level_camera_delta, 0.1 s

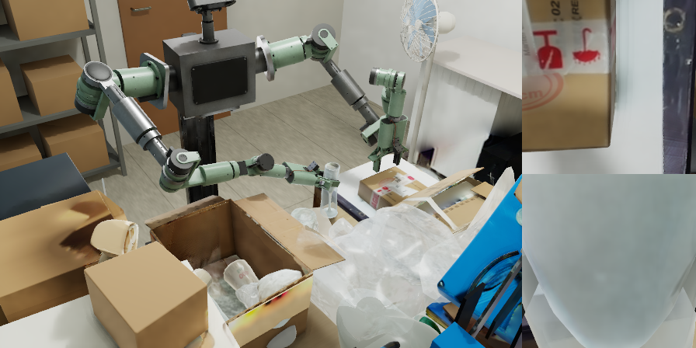R 256 1034 1479, 86 38 34, 37 -1 -93, 46. L 441 976 1467, 0 100 1, -88 1 -47, 75. Camera 1188, 0 56 83, 100 0 0

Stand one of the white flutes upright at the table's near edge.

R500501500500500500520 L500500500500500500500
